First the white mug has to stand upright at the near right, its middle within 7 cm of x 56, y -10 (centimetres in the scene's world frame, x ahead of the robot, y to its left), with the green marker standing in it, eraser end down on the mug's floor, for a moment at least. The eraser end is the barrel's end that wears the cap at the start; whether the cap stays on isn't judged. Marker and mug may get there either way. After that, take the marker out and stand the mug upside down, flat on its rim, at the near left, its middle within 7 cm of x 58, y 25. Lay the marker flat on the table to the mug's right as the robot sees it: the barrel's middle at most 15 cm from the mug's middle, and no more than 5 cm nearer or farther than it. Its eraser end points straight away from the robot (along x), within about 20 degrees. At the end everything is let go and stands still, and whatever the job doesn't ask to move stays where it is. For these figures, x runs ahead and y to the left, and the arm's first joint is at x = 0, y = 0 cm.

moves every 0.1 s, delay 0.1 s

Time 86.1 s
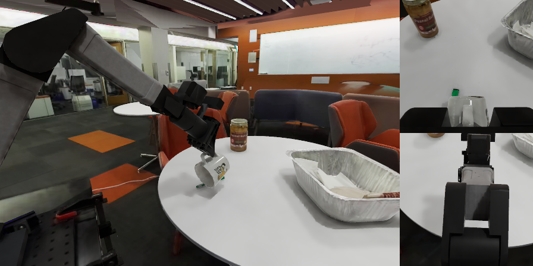C518 R509569401557564552566502425013

R505433534520501476490
R496440545521499475490
R486451554520497476490
R481457557520496477490
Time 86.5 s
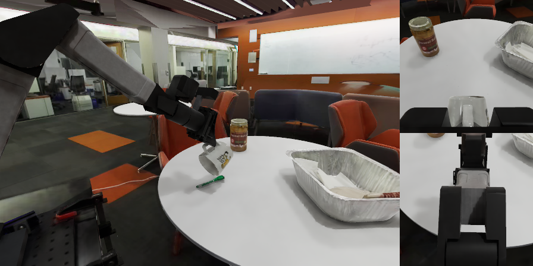C518 R510561407566550556565500424013

R484459553520497478490
R489468548520499479490
R492480544519500481490
R492493538517501484490
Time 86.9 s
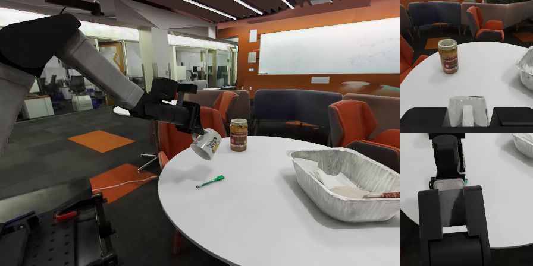C518 R502556422568531566570499428013

R488510534513501487490
R487517531512500489490
R487516531512500489490
R489515529512500489490
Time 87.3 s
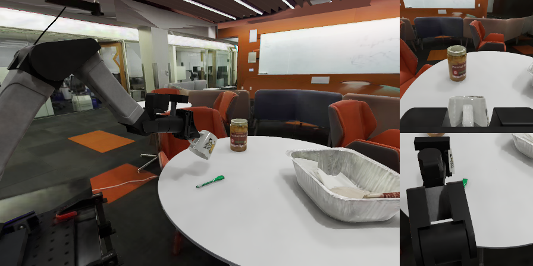C518 R497564431570522568570498429013

R490512528513501489490
R494501526513501489490
R499496522513501489490
R504492520514501489490
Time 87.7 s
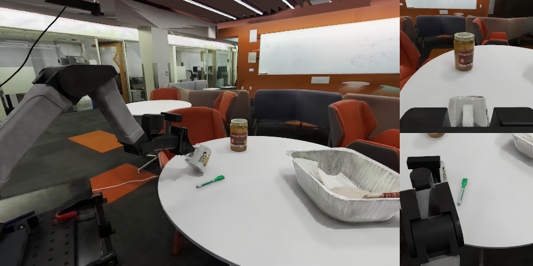C518 R492579436570519569570498429012

R501500511511501491490
R496506504509500493490
R488512496506500495490
R481519490504499496490
